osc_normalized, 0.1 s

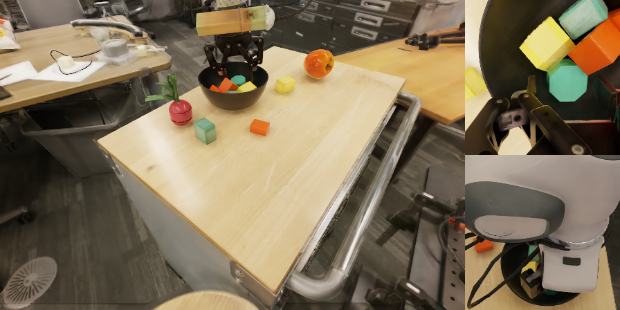R 700 -47 42, -10 -8 -99, 79 59 -13, 62. Camera 359 392 313, 46 -54 -70, -78 -63 -2

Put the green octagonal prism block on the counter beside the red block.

[0.000, 0.001, -0.002, 0.000, 0.000, 0.000, -0.32]
